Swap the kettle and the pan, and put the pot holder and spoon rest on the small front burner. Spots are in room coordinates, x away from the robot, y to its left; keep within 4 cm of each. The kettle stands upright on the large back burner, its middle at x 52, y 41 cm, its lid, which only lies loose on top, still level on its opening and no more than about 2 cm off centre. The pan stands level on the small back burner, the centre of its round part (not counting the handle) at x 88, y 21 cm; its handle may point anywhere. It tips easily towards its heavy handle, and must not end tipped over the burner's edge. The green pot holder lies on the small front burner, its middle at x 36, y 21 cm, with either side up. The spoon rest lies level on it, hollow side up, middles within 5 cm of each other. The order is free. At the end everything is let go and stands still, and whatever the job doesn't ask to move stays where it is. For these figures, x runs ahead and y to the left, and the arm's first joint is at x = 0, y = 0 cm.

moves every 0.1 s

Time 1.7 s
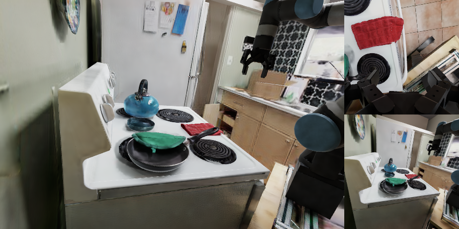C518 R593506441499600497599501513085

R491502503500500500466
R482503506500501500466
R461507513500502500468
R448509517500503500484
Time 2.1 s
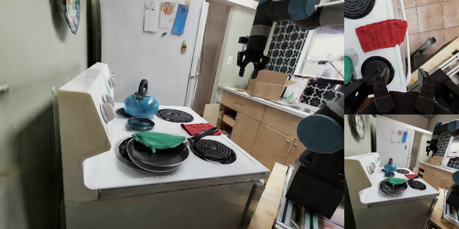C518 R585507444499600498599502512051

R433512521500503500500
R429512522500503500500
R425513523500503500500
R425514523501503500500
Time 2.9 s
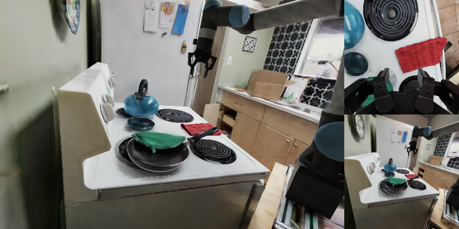C518 R532515462498600500600502503051

R426515523500503500500
R426515523500503500500
R426515523500504500500
R426516523500504500500
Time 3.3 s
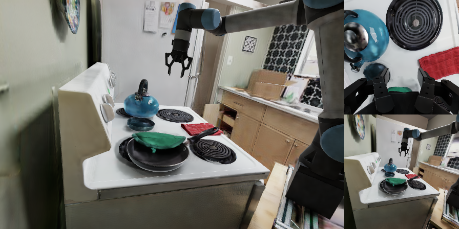C518 R505519471497600501600503499051

R426516523500504500500
R427516523500503500500
R431516521500503499500
R436516519500503499500
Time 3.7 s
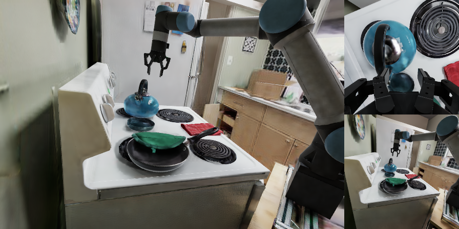C518 R480523479496600501600504494051

R452513514
R465511510
R484507504
R493506500
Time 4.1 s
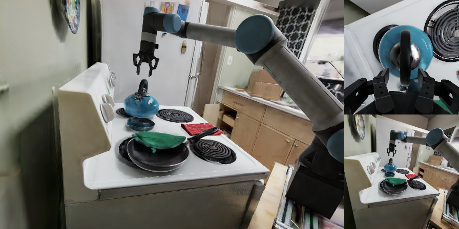C518 R468526483496600502600504493051

R501505498
R501504498
R501503498
R500503498
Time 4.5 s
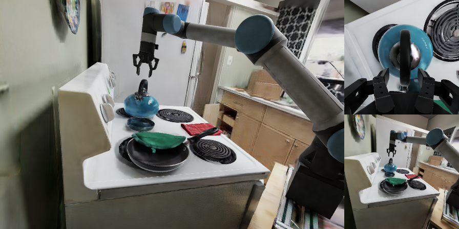C518 R468526483497600501600503493051

R500502499
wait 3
R502504504
R503506509
R503516509
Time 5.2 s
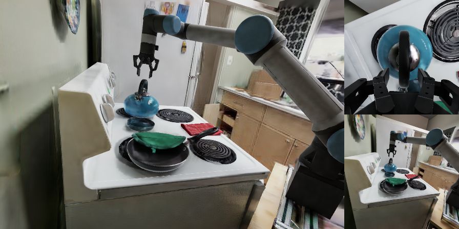C518 R468527484497600501600503493051

R501522506
R500523502
R500515502
R501508502500500500462
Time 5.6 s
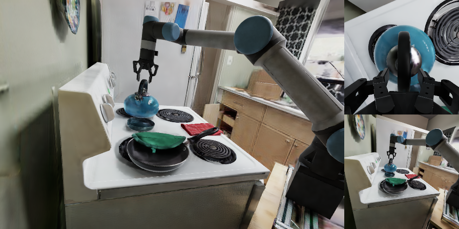C518 R468535485497600501600503493050

R501504502500500500462
R500500502500500500464
R500500502500500500480
R501500502500500500490
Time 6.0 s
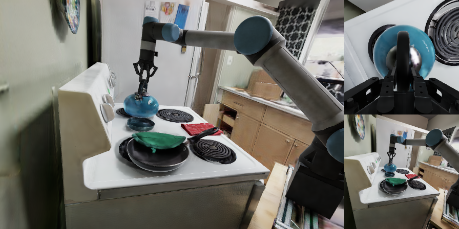C518 R468535485498600501600503493023

R501500502500500500490
R501500501500500500490
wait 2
R502495502
R503490502
R509480504
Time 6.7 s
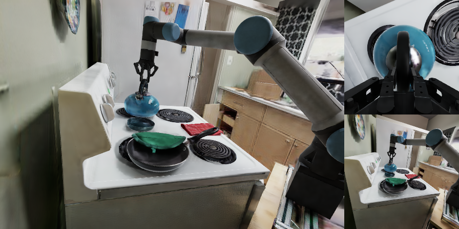C518 R469534485498600501600502493023

R515472506
R530472511
R541478515
R556486519
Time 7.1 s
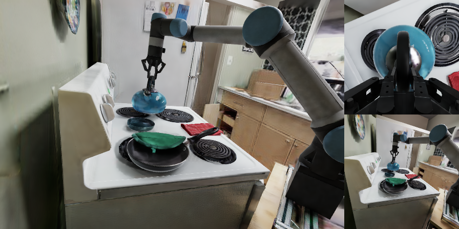C518 R481529489499600500600501493023

R562487523
R568489524
R568488524
R562489521
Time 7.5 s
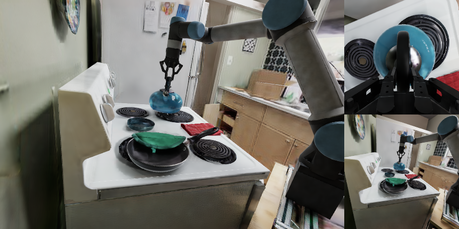C518 R505528497499600500600501493023

R555490519
R538497514
R526504510
R512509505
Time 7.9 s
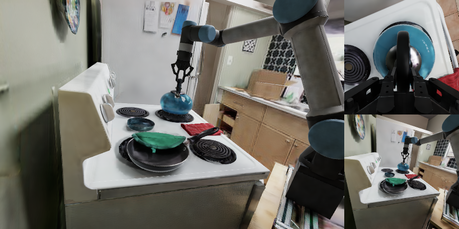C518 R519530502499600500600501493023

R506510503
R501507501
R499505501
R499504501
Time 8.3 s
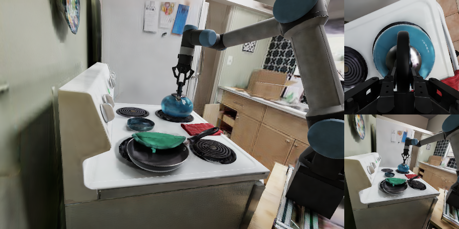C518 R520534502498600501600502493023

R499504501
R499502501
hold
hold
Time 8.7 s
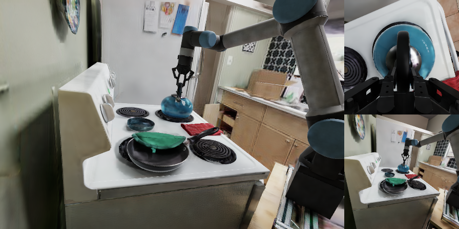C518 R520535502498600501600502493023

hold
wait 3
R499499500501500501524
R499499500501500501524
R500499500500500500524
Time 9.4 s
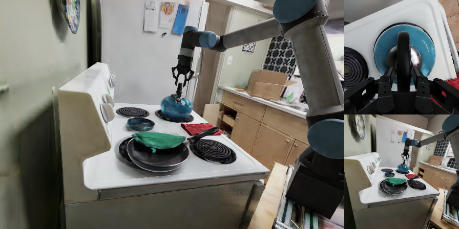C518 R519535502497600502600503493040

R500499499500500500513
hold
hold
hold
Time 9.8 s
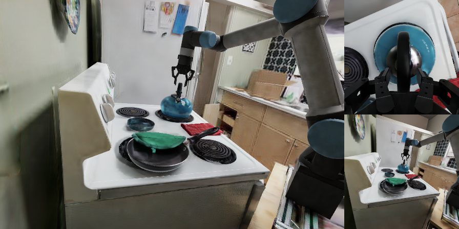C518 R519535502497600502600503493047

hold
R501491499
R501482498
R502472488500499501483
R502468478500499502483
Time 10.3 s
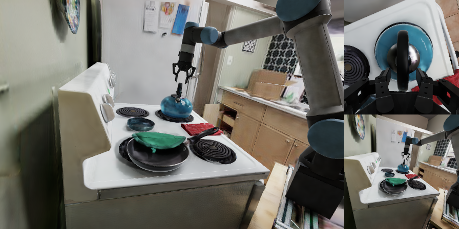C518 R520529500496600502600504494038

R503480456500498505484
R504495440500498507500
R505508426499497509500
R505508423500497510500
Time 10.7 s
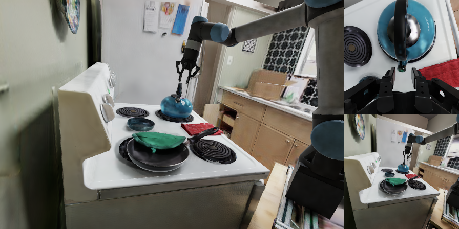C518 R522527479488599501599512496030

R505510421500497510500
R505510420500497510500
R505510420499497510500
R506510420499497511500
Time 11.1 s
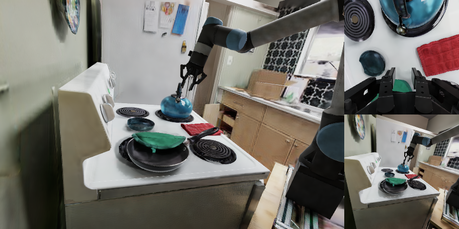C518 R523530455477597500597523500030

R506511420500497510500
R506511421500497510500
R505511421500497510500
R506512421499497510500
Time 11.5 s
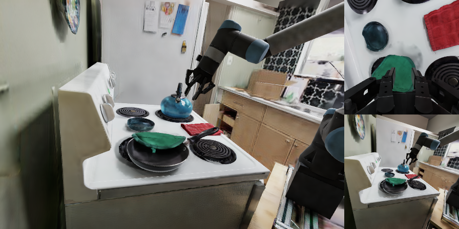C518 R525534423463593499593537503030

R505518422499497509500
R506523423500497508500
R506535429500498507500
R506543433500498506500
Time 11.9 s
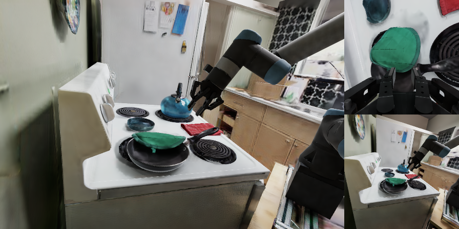C518 R527544396454589497588546506030

R505553445499499504500
R505556453
R504546470
R503533480
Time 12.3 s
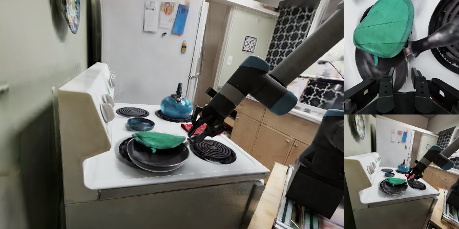C518 R528560381451587496587549506030

R502516492
R502509496
R502503499
R502502499
R502502500
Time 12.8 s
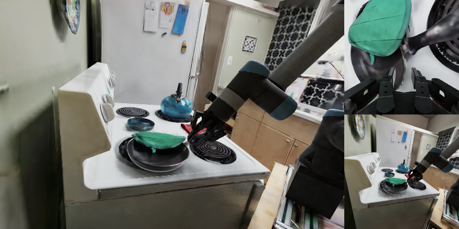C518 R529563380451587496587549506030

hold
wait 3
R497507498
R494513496500501500500
R489523495
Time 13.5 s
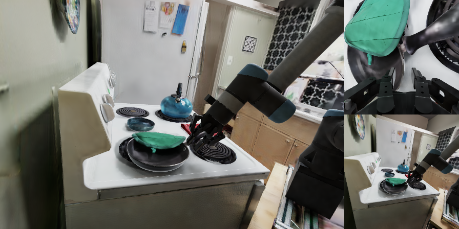C518 R528567379452588496587548506030

R485527495
R486524497
R489516498
R494506500500501500470
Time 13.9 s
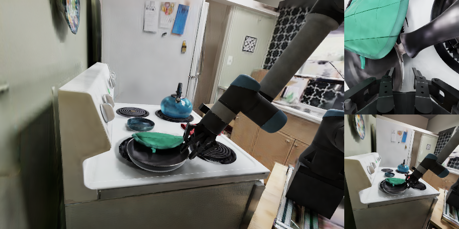C518 R524574378452588496587548506029

R496502500500501500470
R498499500500500500473
R498499500500500501488
R499499500500500501493
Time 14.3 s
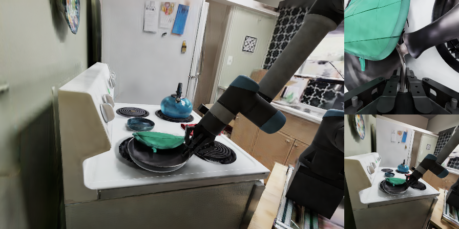C518 R523575378452588497587548505008

R499499500500500500493
R500500500500500500493
hold
hold
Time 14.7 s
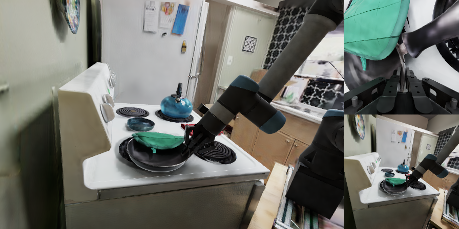C518 R523575378452587497587549505007

hold
hold
R500496499
R499491499500502500493
R495490495500508500493
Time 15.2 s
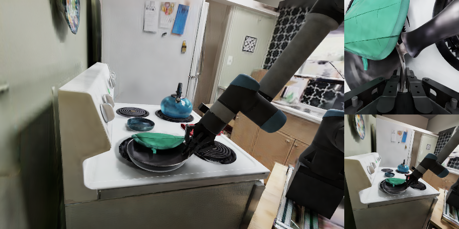C518 R523573378452588497588548503007

R490490492501514500493
R485493488501519500493
R483495487500521500493
R481498486500523501493
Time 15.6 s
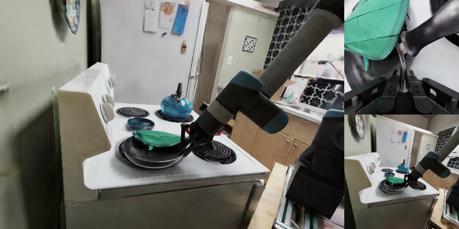C518 R519571374453588509586548484007

R480499486500523501493
R479499487500522501493
R478499487500521501493
R483502490500516501493
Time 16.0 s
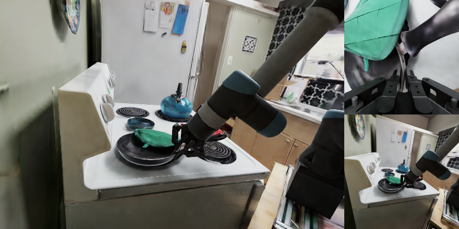C518 R512572369457588521579548461007

R487505493500512500493
R494507497500505500493
R496506499
R499504500
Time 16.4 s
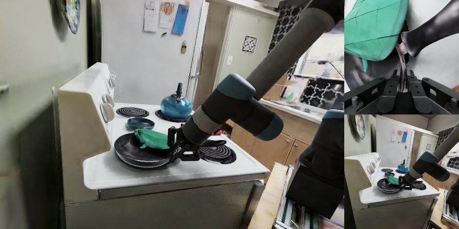C518 R510574368459588525576548456007

hold
hold
hold
R499500500500500500523
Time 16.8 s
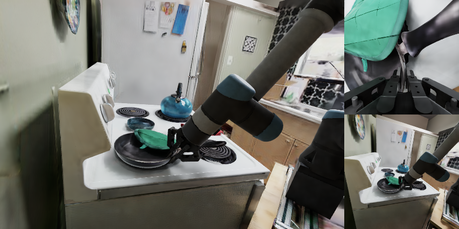C518 R510574368458588525576548456007

R499499500500500500523
R499499500500500500523
R500500500500500500510
hold
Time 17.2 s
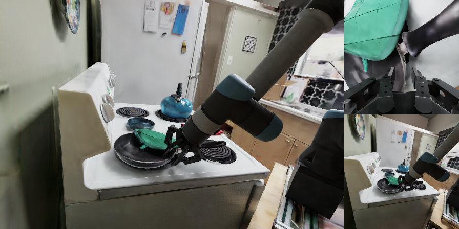C518 R510574368458588525576548456030

hold
R503494498
R506488496
R512473493500501500500
R517463490
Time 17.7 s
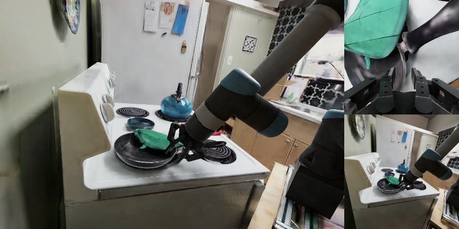C518 R512569367459588525576548455030

R512462493501511501526
R504470497503521502526
R491481504504533503524
R486486506505538503511
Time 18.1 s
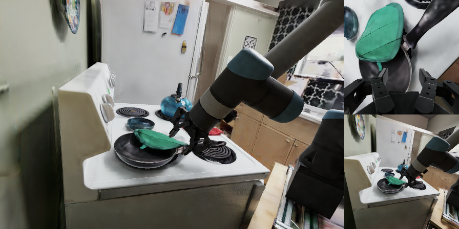C518 R513559366466586538560551438056

R481492509505541503500
R481495509505541503500
R480497509505541503500
R480497509505542502500
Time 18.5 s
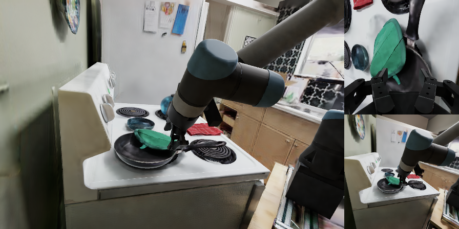C518 R506557370488582556520557421056

R482501510505538502500
R485505512505533502500
R492510512503520502500
R496511512501511501500
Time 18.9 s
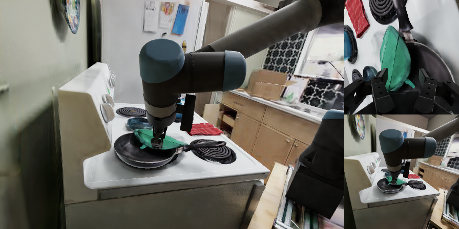C518 R501558373507579561491562422056

R500509508500503500500
R500505504
hold
hold
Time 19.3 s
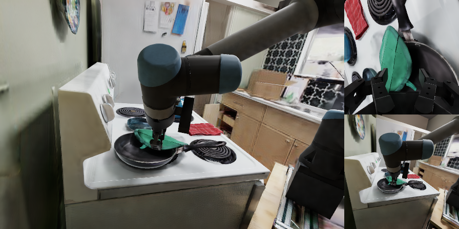C518 R501560375509579561489562422056

hold
R501507504500499500500
R502512507
R504521514500497500500
R505527519500497499500
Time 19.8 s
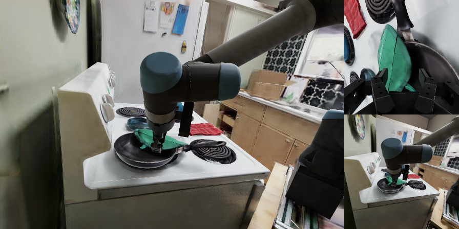C518 R501564378507579561490561422056

R505527522
R504522522
R504512519
R504506516
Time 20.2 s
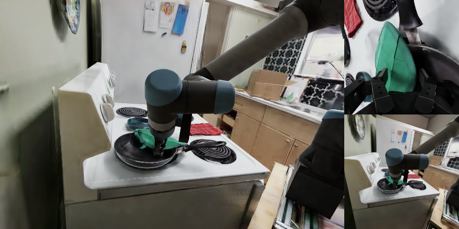C518 R502571385507579561492562422056

R502502509500500500460
R501500505500500500460
R501499502500500500460
R501500502500500500463
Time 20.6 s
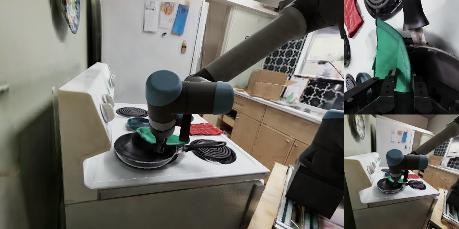C518 R503572386507579561491562422017

R501500501500500500478
R501499501500500500488
R502500500500500500491
R501500500500500500491
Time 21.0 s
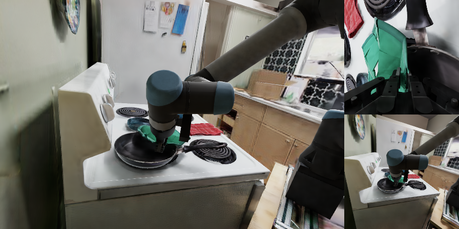C518 R503572386507579561491562422009

R500500500500500500491
hold
hold
hold
R500491500
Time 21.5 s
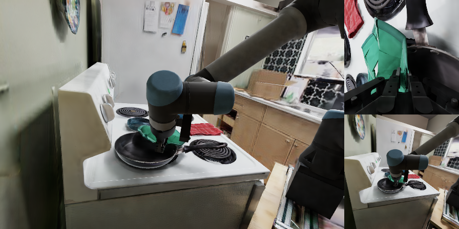C518 R503571386507579561492562422009

R500482500
R501459501
R501442501500502500491
R511432510501514500491
